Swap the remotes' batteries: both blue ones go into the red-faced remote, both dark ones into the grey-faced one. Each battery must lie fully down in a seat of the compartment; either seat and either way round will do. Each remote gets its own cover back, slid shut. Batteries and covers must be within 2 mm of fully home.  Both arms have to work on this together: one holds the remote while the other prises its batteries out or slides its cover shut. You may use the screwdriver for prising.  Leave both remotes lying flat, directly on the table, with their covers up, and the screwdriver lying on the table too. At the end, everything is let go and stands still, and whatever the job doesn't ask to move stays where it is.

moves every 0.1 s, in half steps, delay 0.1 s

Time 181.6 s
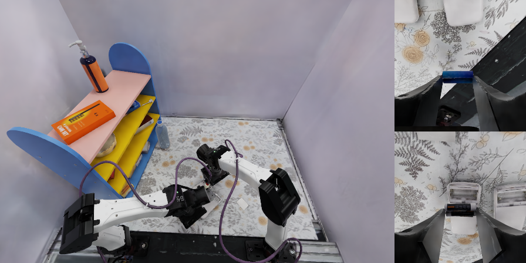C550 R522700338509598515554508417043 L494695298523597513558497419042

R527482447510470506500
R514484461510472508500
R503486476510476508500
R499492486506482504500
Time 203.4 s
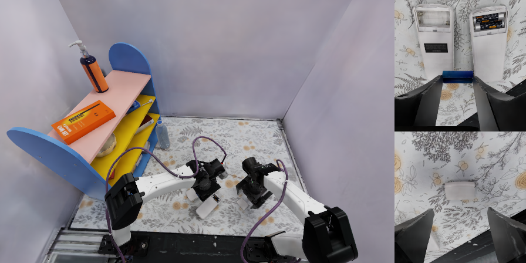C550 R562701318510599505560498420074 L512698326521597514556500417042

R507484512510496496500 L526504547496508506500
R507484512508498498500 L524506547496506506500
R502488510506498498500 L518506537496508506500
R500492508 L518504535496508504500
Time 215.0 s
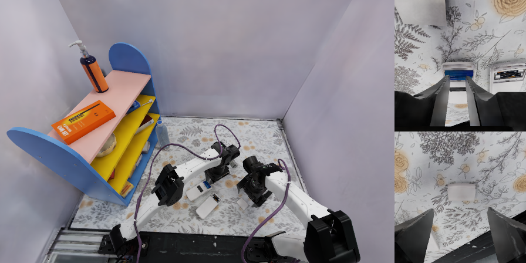C550 R563699319512599509561500421074 L522706342500600500553500415021

L494540496492500510500
L494538496494500508500
L492534494494502508500
L492528494494502508500
L490524494494500508500
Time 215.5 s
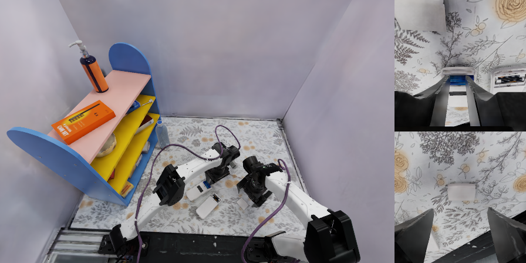C550 R563699319512599509561500421074 L522709342499600499553500415021

L492518496496500506500
L494510496
L496510496
L496498498500502500500
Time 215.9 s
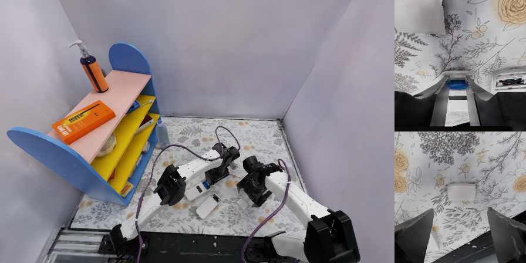C550 R563699319512599509561500421074 L522710342498600498553500415021

L498486500502500498500
L500476500502500496500
L502464500504502494500
L502452502506502492500
L504442504508500490500
L504430504509500488500
L508420506511500483500
L508422506511502483500
L506430504509502486500
L500446500508500490500
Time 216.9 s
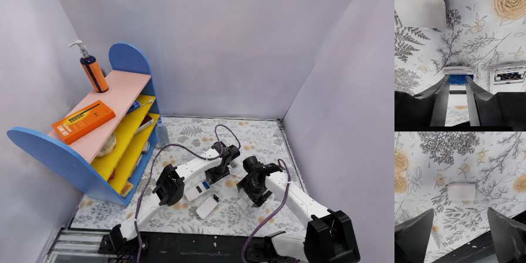C550 R563699319512599509561500421074 L522706342501600500553500415021

L494460496508500492500
L494468496506500494500
L502468502508500490500
L515464511509500488500
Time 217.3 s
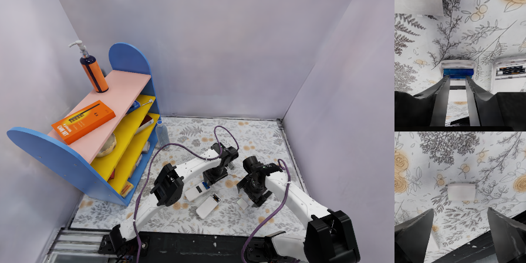C550 R563699319512599509561500421074 L519707340497600498553499415021

L512470509509500488500
L512472509508500490500
L512478509508500492500
L512474509508500490500
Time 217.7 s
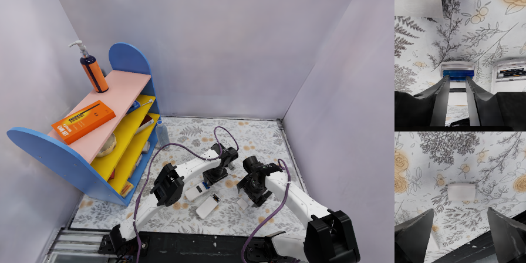C550 R563699319512599509561500421074 L519708340497600497553499415021

L512472509508500490500
L512472509508500490500
L512472509508500490500
L512472509508500490500
L512472509508500490500
L512472507508500492500
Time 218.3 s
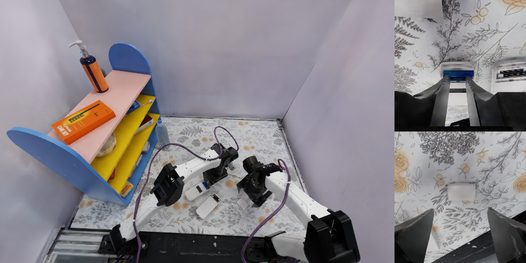C550 R563699319512599509561500421074 L519708340498600498553499415021

L508474506506500492500
L506478506504500494500
L502486504
L500494500
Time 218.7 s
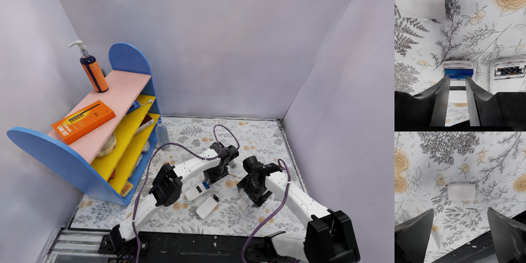C550 R563699319512599509561500421074 L520705341501600501553500415021

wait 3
L498510498498500502500
L498518498498500504500
L496524496496500506500
L494530496496500508500
L494534496494500508500
L492540496494500510500
L492546496492500510500
L492552494493500512500
L492550494493500512500
L492544494492500510500
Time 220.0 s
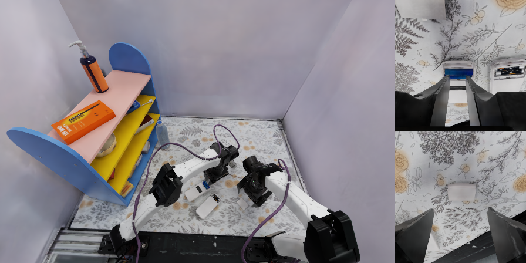C550 R563699319512599509561500421074 L520707341500600500553500415021

L492536496494500508500
L494532498494500508500
L494530496494500508500
L494530496494500508500
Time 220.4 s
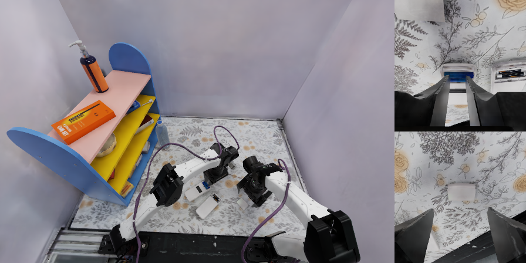C550 R563699319512599509561500421074 L520708341500600499553500415021

L494528496496500506500
L494520496496500506500
L494518496
L494516496
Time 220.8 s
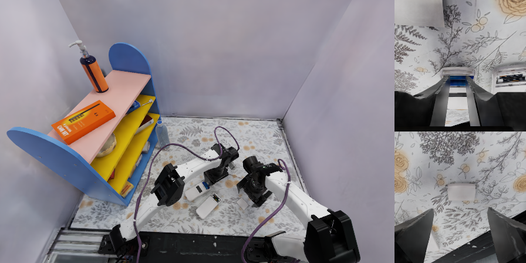C550 R563699319512599509561500421074 L520709341498600499553500415021

L494510496
L496510496
L496498498500500500500
L498488500502500498500
L500476500504500496500
L500464500506500494500
L502452502508500492500
L502442504508500490500
L506430506509500486500
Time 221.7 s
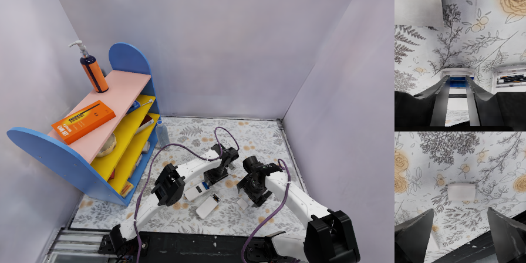C550 R563699319512599509561500421074 L520710341498600498553500415021

L508420508513500483500
L510422506511500483500
L508430506511500485500
L504444504513502481500
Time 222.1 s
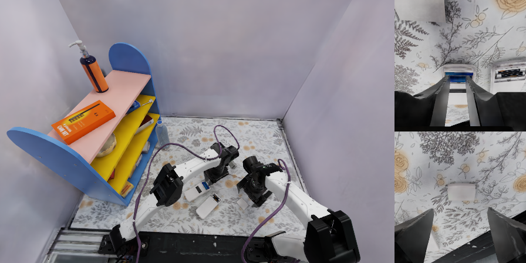C550 R563699319512599509561500421074 L521706341501600500553500415021

L502454502515504477500
L496456498515504479500
L506454506515504479500
L512458509513504481500
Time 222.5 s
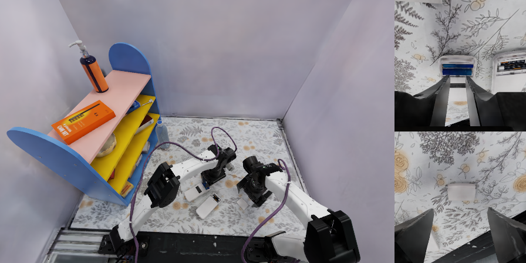C550 R563699319512599509561500421074 L517706338502600501553500415021

L508468506509504486500
L506474504508504490500
L508472506508504490500
L510470508508502490500
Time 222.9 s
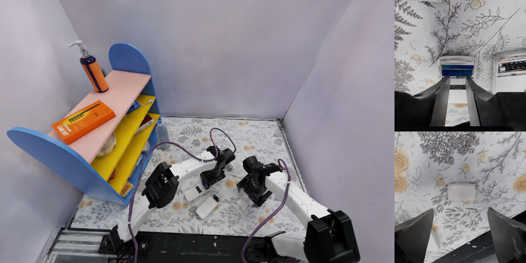C550 R563699319512599509561500421074 L516708338501600501553500415021

L510476508508502490500
L508474508508502490500
L508474506506502490500
L508472506506502490500
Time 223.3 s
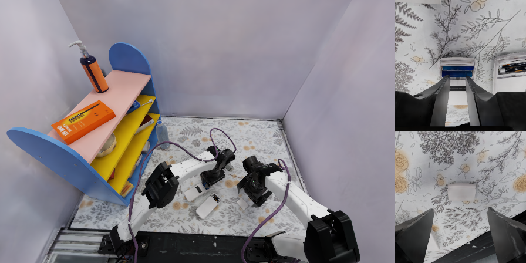C550 R563699319512599509561500421074 L516708338502600501553500415021

L508472506506502492500
L508472506506502492500
L508470506508502492500
L508472506506502492500
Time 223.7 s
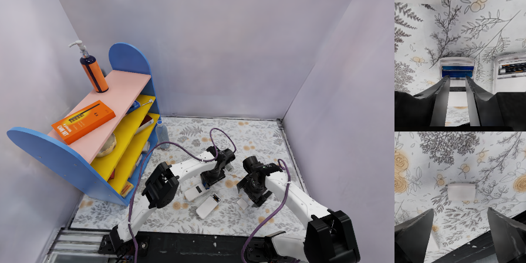C550 R563699319512599509561500421074 L516708338502600501552500415021

L508474506506502492500
L506480504504502494500
L504488502
hold
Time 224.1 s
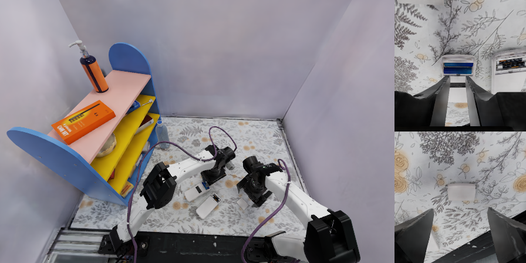C550 R563699319512599509561500421074 L518704339506600504552500414021

hold
L498504500
L498504500
L498504500
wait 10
L498512498
L496522496496500504500
L498520496
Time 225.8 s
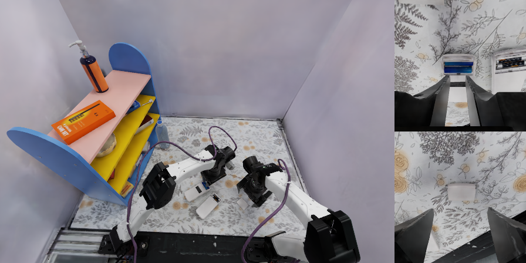C550 R563699319512599509561500421074 L517705339505600503551500414021

L500520500498500504500
L500526500496500506500
L498530498496500506500
L498534498496500506500
L498532498496500506500
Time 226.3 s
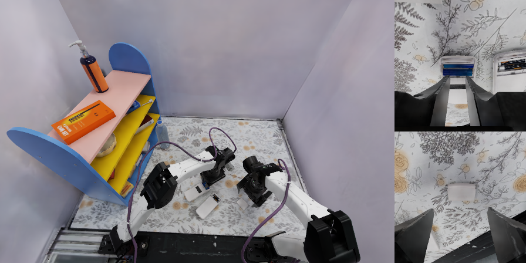C550 R563699319512599509561500421074 L517707338503600502551500414021

L498532498496500506500
L498532498496500506500
L498528498496500506500
L498524498496500504500
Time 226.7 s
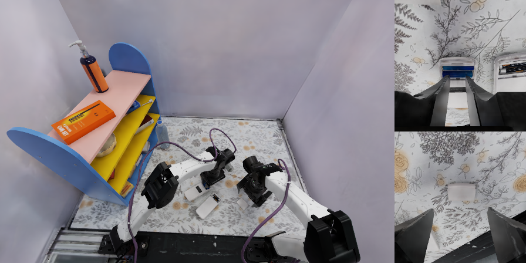C550 R563699319512599509561500421074 L516708338503600502551500414021

L498524498
L498524498
L500524498
L500522498
L500518500
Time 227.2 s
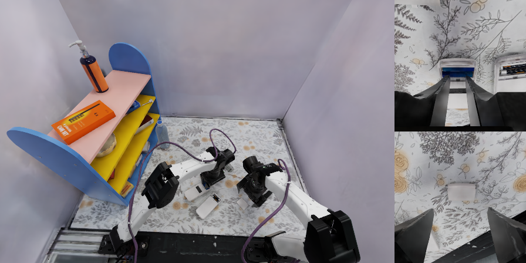C550 R563699319512599509561500421074 L516709338502600501551500414021

L500514500
L498514500
L502496502502500498500
L504478504504500496500
L506462504506500492500
L508446506509500488500
L510428508511500483500
L512412509513500479500
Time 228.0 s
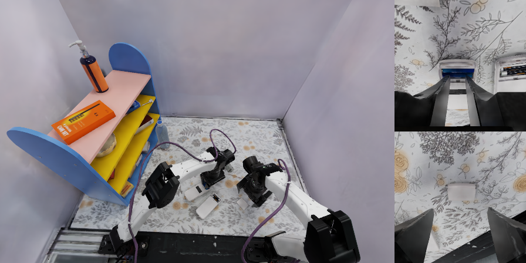C550 R563699319512599509561500421074 L516709338502600501551500414021

L521398513519498473500
L527394515521498469500
L522410505524496467500
L514428495524494465500
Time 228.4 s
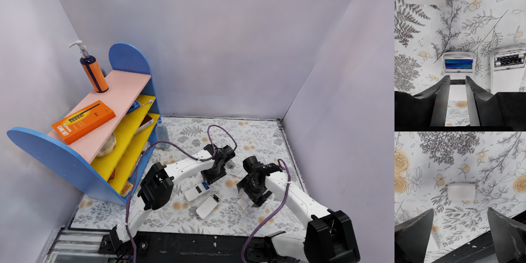C550 R563699319512599509561500421074 L519700340511599508551501414021

L505444482522492467508
L513448479524490463508
L519448483526490459510
L519450485526488457505
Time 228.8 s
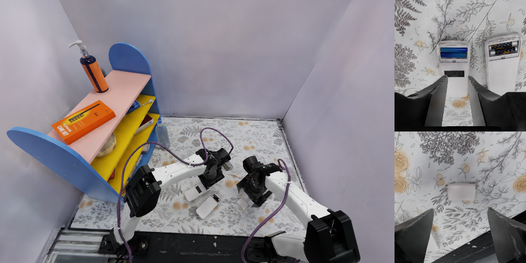C550 R563699319512599509561500421074 L515699334519597514552501415030

L523448487528486453508
L525446487532484450506
L525446483532484448510
L525444479533484446507
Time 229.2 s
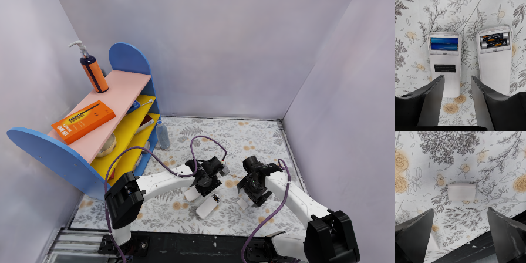C550 R563699319512599509561500421074 L513698328530593522555502416038

L525442481533482442511
L525440481535480440507
L523438479535480438512
L523438477537478436508
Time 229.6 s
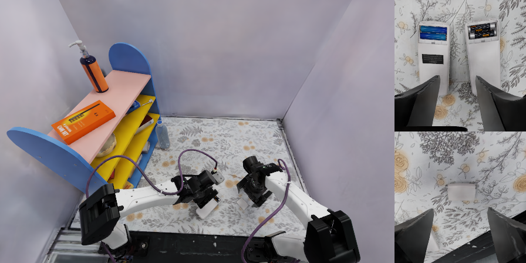C550 R563699319512599509561500421074 L511698320545582535558503419052

L519438473535478434512
L519436473535478432508
L519434475533476432512
L519430477533476430507
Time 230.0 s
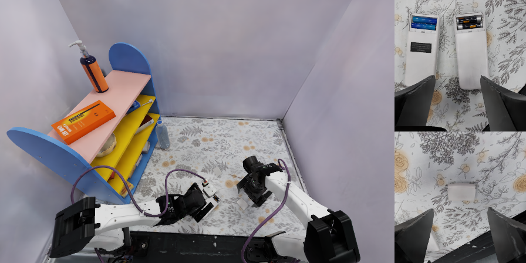C550 R563699319512599509561500421074 L508698311558566548562503421066

L515440479529478437511
L509450484525480443507
L508454494520482451505
L512460499512484463500
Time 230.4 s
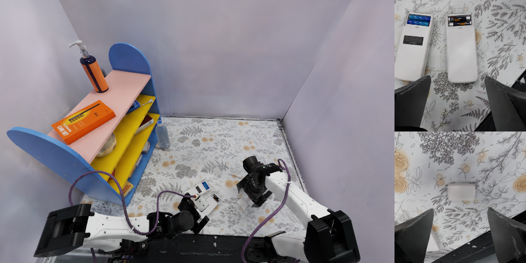C550 R563699319512599509561500421074 L507699305566550556564503423077

L516462503507488472500
L516468501503490478500
L512478501501492484500
L508486502499494488500
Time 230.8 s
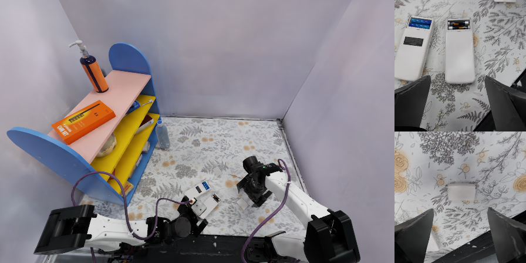C550 R563699319512599509561500421074 L508698304567545559565502424077

L506490506500492490500
L506494506500494492500
L506496506500494492500
L506492504500494490500
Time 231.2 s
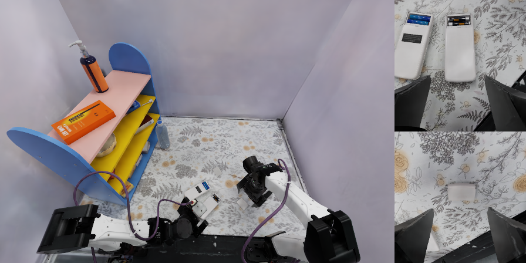C550 R563699319512599509561500421074 L507700304565547559566504425077

L508484504499494488500
L508480506499494486500
L510478506499494486500
L510478506499494486500
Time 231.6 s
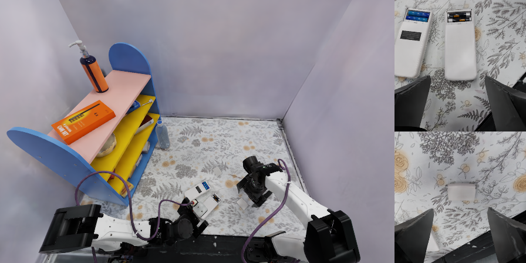C550 R563699319512599509561500421074 L507701304565548559566505425077

L510478506499494486500
L510476506499494486500
L508478506499494486500
L508480504499496488500
L506484502500498492500
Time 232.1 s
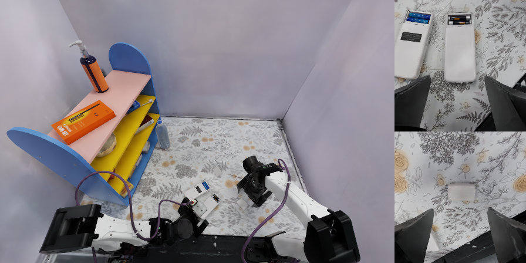C550 R563699319512599509561500421074 L508700304565545561567502426077

L502488500
L500494500
hold
hold
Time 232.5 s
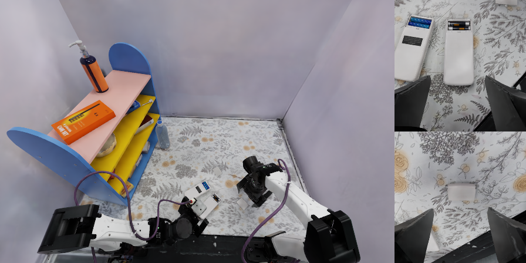C550 R563699319512599509561500421074 L508698305566543561568500426077

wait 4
R500510502 L506512502500500498500
R500520506502500502500 L512520503502502496500
R502528504 L514532505
R502538504 L512540507
